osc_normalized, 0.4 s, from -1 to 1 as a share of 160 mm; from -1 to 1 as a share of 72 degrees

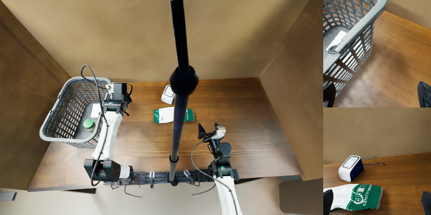R 247 -230 185, 99 12 -3, 11 -98 -19, 102. L 374 291 302, 64 37 -67, 49 -87 -1, 87. Camera -124 41 993, 53 0 -85, -3 -100 -2

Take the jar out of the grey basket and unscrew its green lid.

[0.000, 0.000, 0.000, 0.000, 0.000, 0.000, -1.00, -0.074, 0.594, 0.121, 0.006, 0.110, 0.012, -0.79]
